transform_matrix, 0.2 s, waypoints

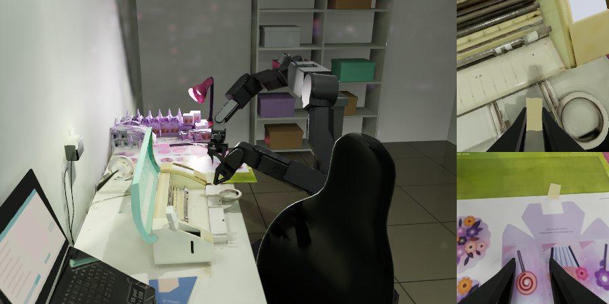R 368 -217 20, 10 73 -68, 100 -7 6, 38. L 398 209 103, 54 -22 -81, -39 -92 -1, 17. Camera 502 1789 805, -9 -94 -34, -100 9 0
right matrix: 0.004 0.995 0.099 0.368 0.684 -0.075 0.725 -0.217 0.729 0.065 -0.681 0.020; gripper: 0.038
left matrix: 0.745 -0.392 0.539 0.398 -0.323 -0.920 -0.223 0.209 0.584 -0.008 -0.812 0.103; gripper: 0.017

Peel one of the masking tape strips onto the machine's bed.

right matrix: 0.027 0.996 0.088 0.362 0.703 -0.082 0.706 -0.224 0.710 0.043 -0.702 0.009
left matrix: 0.764 -0.354 0.540 0.412 -0.297 -0.935 -0.194 0.248 0.573 -0.012 -0.819 0.096; gripper: 0.012
